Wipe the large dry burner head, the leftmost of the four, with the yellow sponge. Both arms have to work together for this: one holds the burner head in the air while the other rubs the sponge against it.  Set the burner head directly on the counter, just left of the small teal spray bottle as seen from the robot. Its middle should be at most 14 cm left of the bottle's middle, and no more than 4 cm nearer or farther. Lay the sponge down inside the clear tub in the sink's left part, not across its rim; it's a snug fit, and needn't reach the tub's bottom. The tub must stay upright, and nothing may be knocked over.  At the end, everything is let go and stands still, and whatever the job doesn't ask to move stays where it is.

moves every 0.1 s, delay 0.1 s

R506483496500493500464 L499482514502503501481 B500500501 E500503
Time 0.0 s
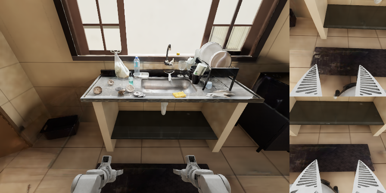C533 R568710345504586551600497497119e556605225 L452710344499586550600500501119e439605228 E500533

R513466492501486501464 L497463529503506502481
R517460487501482500482 L496452538504508503491
R520461485500482499500 L494451539505508504500
R522460486500482500500 L494451539505508504500
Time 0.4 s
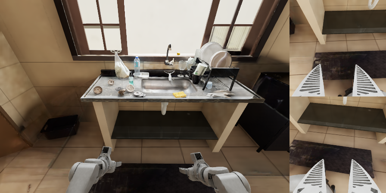C533 R567699343492585553599499517081e566607221 L447700355501584554600503493098e431607233 E500533

R521460486500482500500 L494452539505508503500
R520460486500482499500 L494451539505508503500
R519460485500483499500 L495451538505508504500
R518460487501482500500 L496450538505508503500
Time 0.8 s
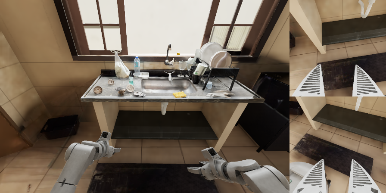C533 R575682338478584549592500540082e588601217 L445681370504581559598508483098e423605244 E500533

R516460487501481500500 L496450538505507503500
R516460486500482500500 L495450538505507503500
R515460485500482500500 L496450537504508503500
R515461485501481500500 L495449537504508504500
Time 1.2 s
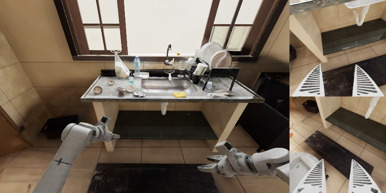C533 R582665333466583544579500562082e606590216 L444662384508577563595513473098e415599256 E500533

R515463484500481500500 L494449538505508504500
R515463484500482500500 L493450537505507503500
R515462485500482500500 L493450537505507503500
R514462484500482501500e524466506 L494450537505508503500
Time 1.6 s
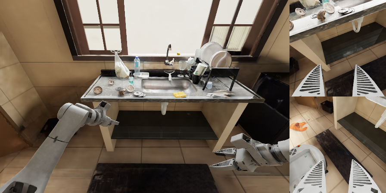C533 R588648327455582535560499580082e617579217 L443643398511574566591519463098e407589270 E500533

R515461485500482501500e524464508 L494448538505508503500
R517464483500482499500 L493447539506507503500
R516463484500482500500 L494446539506507503500
R509478491500490500500 L496466524504505502500
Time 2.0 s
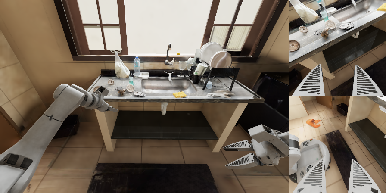C533 R595631322447581524539499592082e625568220 L441625412516570569586525455098e401577280 E500533

R504499493498496499500 L496483510
R500502497 L500498501
L502500500
L502500500
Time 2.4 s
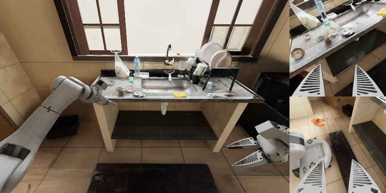C533 R597628320446582520533499594082e628561222 L440619416517569571584527453098e400572283 E500533

L502500500
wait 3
B504497503
B508495506
B513492508
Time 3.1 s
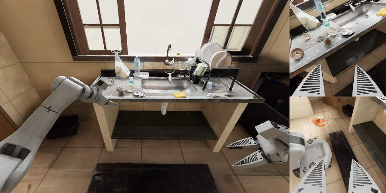C533 R596628320445582519533499594082e628561222 L440619416517569571584527453098e400572283 E500533

B516490509
B518488510
B519488510
B519487510
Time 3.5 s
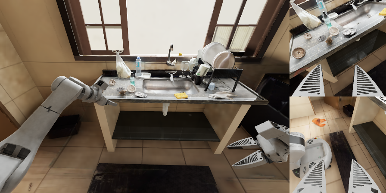C533 R597631323445582519532500595082e629564225 L440622418517569571584527454098e400575285 E500533

B519487510
B519487510
B519487510
B519487510
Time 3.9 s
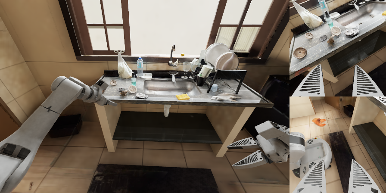C532 R596627324445582519532500595082e628561226 L439618419517569571584527454098e400571286 E500533

B519487510
B519487510
B519487510
B519488510
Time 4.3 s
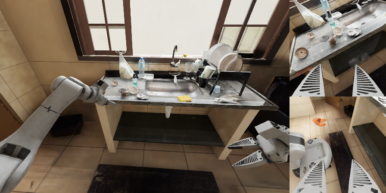C532 R597625323445582519532500595082e630558225 L440615418517569571584527454098e401569284 E500533

B519488510
B519488510
B519487510
B519487510
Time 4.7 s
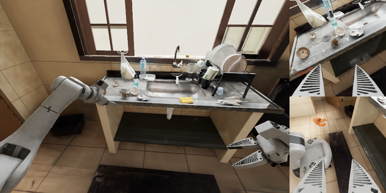C533 R598628322445582519532500595082e630561224 L441619417517569571584527454098e401572284 E500533

B519487510
B519487510
B518487510
B518487510
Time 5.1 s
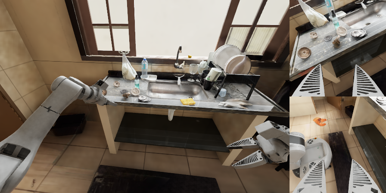C533 R596631326445582519532500595082e629564229 L439621421517569571585527454098e400575288 E500533

B518487510
B519487510
B519487510
B519487510
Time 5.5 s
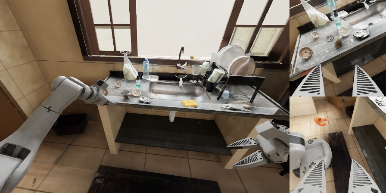C534 R596630321445582519532500595082e628563223 L439621416517569571584527453098e399574283 E500533

B519487510
B519487510
B519487510
B519487510
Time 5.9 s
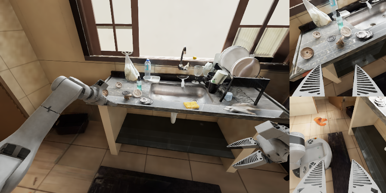C533 R597628324445582519533500595082e628561226 L440619419517569571584527453098e400572287 E500533

B518488510
B518488510
B518488510
B518487510
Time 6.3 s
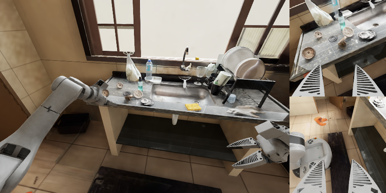C533 R596628323445582519532500595082e629562225 L439619417517569571584527454098e400572284 E500533

B519487510
B519487510
B519487510
B519487510
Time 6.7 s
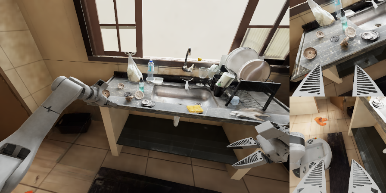C533 R597629324445582519532500595082e630562226 L440619418517569571585527454098e401573284 E500533

B518487510
B518487510
B518487510
B518487510
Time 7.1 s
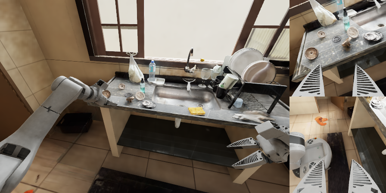C533 R597628322445582518531500595082e630561224 L439618415516569571585527455098e401572281 E500533

B519487510
B519487510
B519487510
B519487510
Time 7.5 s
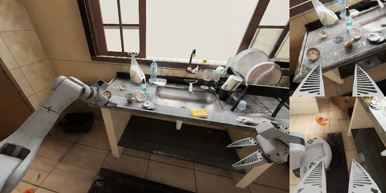C534 R598630319445582519532500595082e631563221 L440621412516569571585527454098e402574279 E500533

B518487510
B518487510
B518487510
B518487510
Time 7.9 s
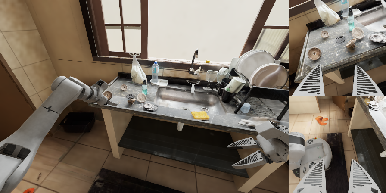C533 R599630325445582519532500595082e632563227 L441621419516569571585527454098e402574285 E500533

B519487510
B519487510
B519487510
B518487510
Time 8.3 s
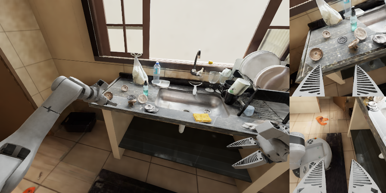C532 R594626326445582519532500595082e627560228 L438617421517569571584527454098e398570288 E500533

B518487510
B518487510
B518487510
B518487510
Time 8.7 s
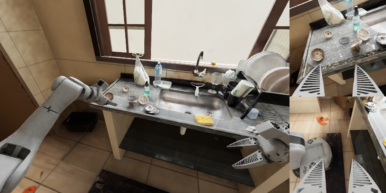C533 R597630325445582519532500595082e630563227 L441621420517569571584527454098e401574287 E500533

B518487510
B518487510
B518487510
B519487510
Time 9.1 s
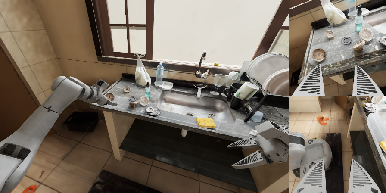C533 R596631323445582519532500595082e628564226 L438621418517569571585527454098e399575285 E500533

B519487510
B519487510
B518487510
B518487510
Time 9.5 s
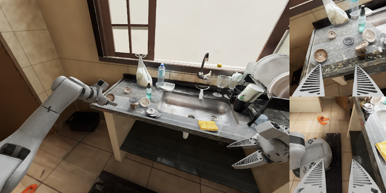C533 R595629326445582519533500594082e627563228 L439620422517569571584527453098e398573289 E500533

B518487510
B518487510
B518487510
B518487510
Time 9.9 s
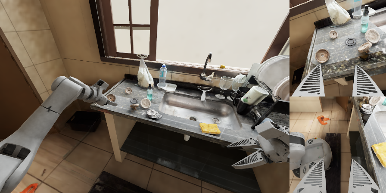C533 R602630328445582518531500595082e636564231 L444621420516569571585527455098e406574286 E500533

B518487510
B518487510
B518487510
B518487510
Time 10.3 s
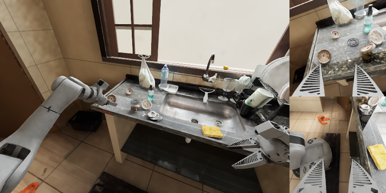C533 R597630323445582519533500594082e629563225 L441620419517569571584527453098e400573286 E500533

B518487510
B518487510
B518487510
B518487510
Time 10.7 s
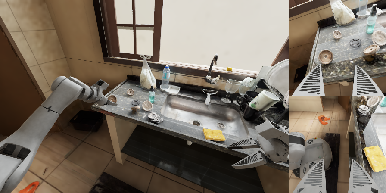C533 R596629323445582519532500595082e629562226 L439620418517569571585527454098e400573284 E500533

B518487510
B518487510
B518486510
B518486510
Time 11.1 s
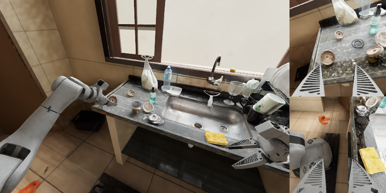C533 R599624323445582518531500595082e633558225 L441615415516569571585527455098e403568282 E500533

B518486509
B518487510
B518487510
B518487510
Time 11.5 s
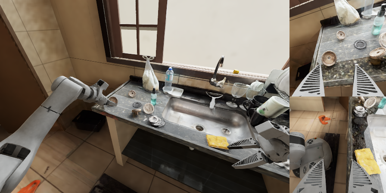C533 R596630317445582519532500595082e629564219 L439621412517569571584527454098e400574279 E500533

B518487510
B518487510
B518487510
B518487510
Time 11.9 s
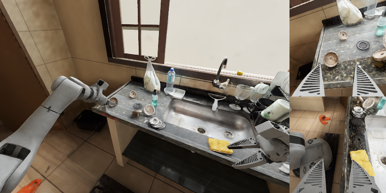C533 R597629324445582519532500595082e629562226 L440620419517569571584527454098e401573286 E500533

B518487510
B518487510
B518487510
B518487510
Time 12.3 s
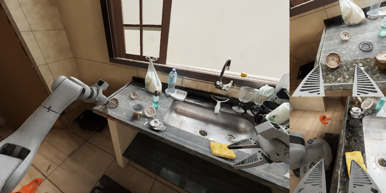C533 R595630324445582519532500595082e627563226 L438621419517569571584527454098e398574286 E500533

B518487510
B518487510
B518487510
B518487510
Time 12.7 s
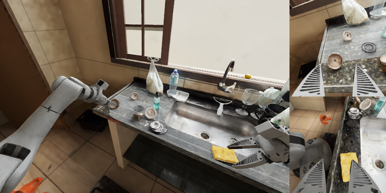C533 R594631324445582519532500595082e626564226 L437621419517569571584527454098e397574286 E500533

B517486510
B517486510
B517486510
B518487510
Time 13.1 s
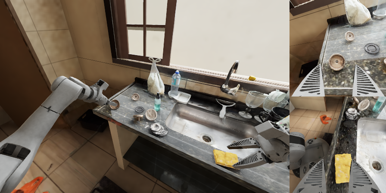C533 R595628324445582519532500595082e627561226 L438619419517569571584527453098e398572287 E500533

B518487510
B514490507
B509492504
B505495502
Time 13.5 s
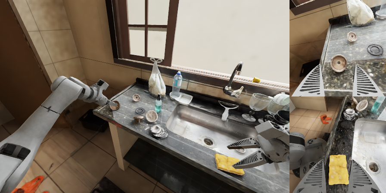C533 R595627320445582519532500595082e627560222 L438618415517569571584527454098e398571282 E500533

hold
hold
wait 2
R500502499 L501504504498499501500
R501505499500499500500 L502508508497498501500
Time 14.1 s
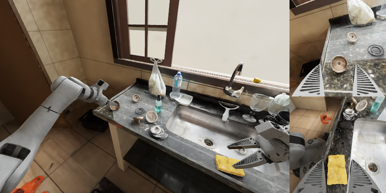C533 R595627320445581519532500595082e627560222 L438618415517569570584527453098e399571283 E500533

R501508498 L500508511497497500500
R502507500501499499500e505485498 L500508512497497501500
R502507501e506482499 L500508510497497501500
R502510495499498499500 L500507510498497501500
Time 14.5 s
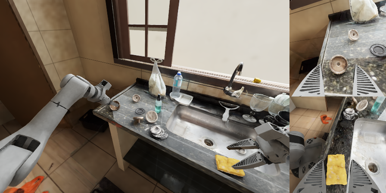C533 R595629320445581519531499595082e627558222 L440622419515572567585526454098e402569288 E500533

R502508497 L500508511498497501500
R501506499 L501509510497498500500
R501506500500499500500 L500507510497498500500
R501506500e503490502 L501505510498498501500
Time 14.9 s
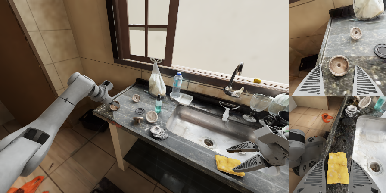C533 R596633318445582517530499596082e628556222 L440627422512575565586524456098e406567293 E500533

R501504501501499500500e503489501 L502503508
R501506498 L501504506
R501506500 L500505505
R500505501 L500506504
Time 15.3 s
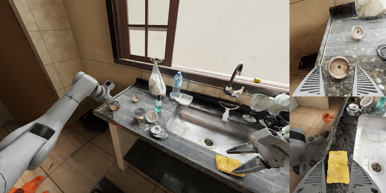C533 R596635318445582517528499596082e629553222 L440629425511576564587524457098e409566296 E500533

R500505501 L500506504
R500504501 L500506503
R500504501 L500505503
R499504501 L499505502
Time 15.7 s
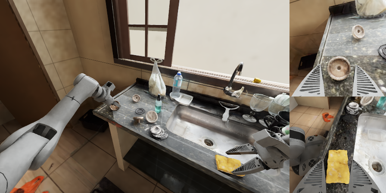C533 R596637318445582517528499596082e629553222 L441631426511576564587524457098e409567296 E500533

R499503502e502494502 L499505502
R500502502e502494502 L499505502
R501503500 L500505501
R500502501 L500504501
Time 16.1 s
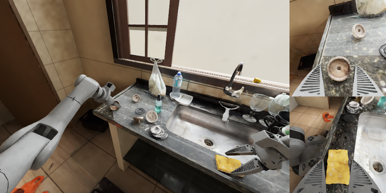C533 R596638318445582517528499596082e629552223 L441632427511576564587524457098e410567297 E500533

R500502501 L500505501
R500502501 L499504501
R500502501 L499504501
R499502501 L499504501
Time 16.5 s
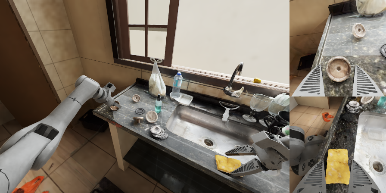C533 R596639318445582517528499596082e629552223 L441634427511576564587524457098e410567297 E500533

R499502501 L499504501
L499504501
R500502501 L500504501
R500502501 L500504501
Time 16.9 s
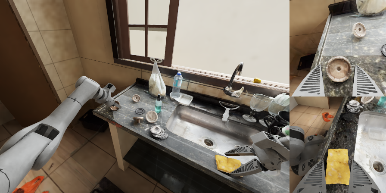C533 R596640318445582517528499596082e629552223 L441635427511576564587524457098e411567297 E500533

R500502501 L500504501
R500502501 L499504501e498497501
L499503500e498496501
L496499501
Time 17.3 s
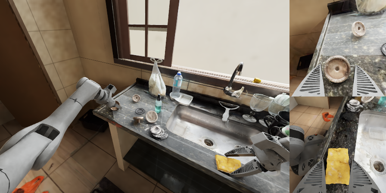C533 R596640318445582517528499596082e629552223 L441636427511576564587524457098e411567297 E500533

L499498502
L501499501
hold
hold
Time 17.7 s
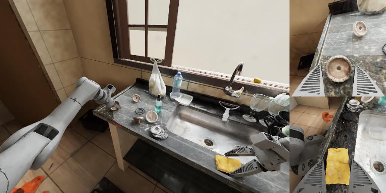C533 R596641318445582517528499596082e629552223 L441636428510576564587525457098e410567297 E500533

hold
R500501501
R500502501
R500502501
R500502500
R500503500
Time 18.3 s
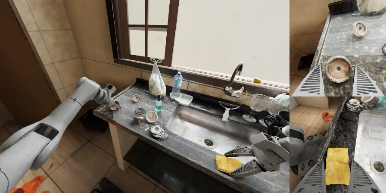C533 R596641318445582517528499596082e629552223 L441636428510576564587525457098e410567297 E500533

R500503500
R500502501
R500502501
R500503501
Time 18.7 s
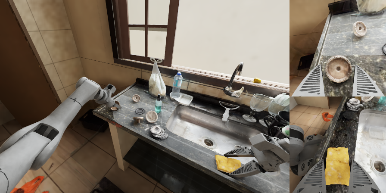C533 R596642318445582517528499596082e629552224 L441636428510576564587525457098e410567297 E500533

R500500500
hold
R500500500
R501500500
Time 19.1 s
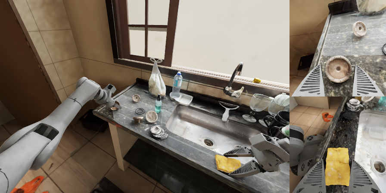C533 R596642318445582517528499596083e629552224 L441636428510576564587524457098e410567297 E500533

hold
R502499500 L499501501
R502499500 L500502501
L499503501
L499503501
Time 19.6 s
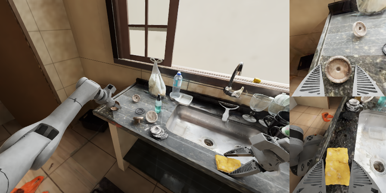C533 R596642319445582518528499596083e629552224 L441636428510576564587524457098e411567297 E500533

R500499499 L499503501
L500503501
R500499500 L499503501
L499502501
